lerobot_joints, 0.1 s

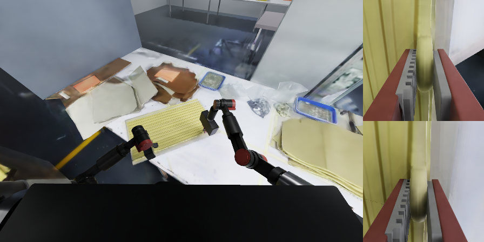R joints 144 -111 -64 -37 -31 83 69, 544 -163 61, 6 3 -100, -92 -39 -7, 9. L joints -100 -91 145 -100 -5 106 11, 390 197 60, 6 2 -100, -92 -40 -6, 9. Torso joints 661. Base. Camera 109 2 786, 59 0 -81, 1 -100 0
{"right_j1.pos": 143.9, "right_j2.pos": -111.3, "right_j3.pos": -64.4, "right_j4.pos": -36.8, "right_j5.pos": -31.1, "right_j6.pos": 83.1, "right_j7.pos": 69.5, "right_grip.pos": 13, "left_j1.pos": -100.4, "left_j2.pos": -90.9, "left_j3.pos": 144.7, "left_j4.pos": -100.1, "left_j5.pos": -4.6, "left_j6.pos": 105.6, "left_j7.pos": 10.9, "left_grip.pos": 13, "t1.pos": 661.0, "forward.pos": 0.0, "left.pos": 0.0, "turn_left.pos": 0.0}

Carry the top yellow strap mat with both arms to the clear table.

{"right_j1.pos": 143.4, "right_j2.pos": -111.9, "right_j3.pos": -64.6, "right_j4.pos": -39.2, "right_j5.pos": -30.8, "right_j6.pos": 84.0, "right_j7.pos": 68.8, "right_grip.pos": 5, "left_j1.pos": -100.4, "left_j2.pos": -91.4, "left_j3.pos": 144.8, "left_j4.pos": -101.5, "left_j5.pos": -3.0, "left_j6.pos": 107.2, "left_j7.pos": 11.3, "left_grip.pos": 4, "t1.pos": 660.9, "forward.pos": -0.1, "left.pos": 0.0, "turn_left.pos": 0.0}
